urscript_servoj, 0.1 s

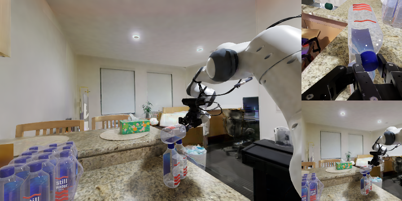R joints -35 32 -17 -84 44 59 35, 449 -240 222, -8 90 -43, 100 8 0, 29. Camera 111 327 364, 72 -70 1, -70 -72 -2
servoj([-0.6138, 0.5583, -0.3004, -1.4730, 0.7745, 1.0215, 0.6057])
rq_move(171)

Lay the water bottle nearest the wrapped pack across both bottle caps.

servoj([-0.6145, 0.5684, -0.2982, -1.4659, 0.7771, 1.0227, 0.6063])
rq_move(254)
